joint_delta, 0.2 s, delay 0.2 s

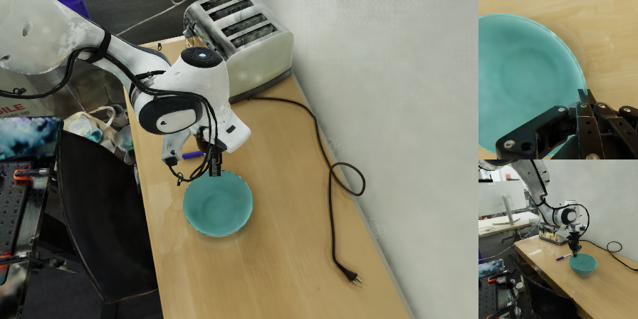R joints 13 42 -4 -103 -14 143 20, 635 81 68, 0 -18 -98, 0 98 -18, 2. Camera 667 -263 804, 3 45 -89, 100 -6 0

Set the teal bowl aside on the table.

R497465506489502476493498
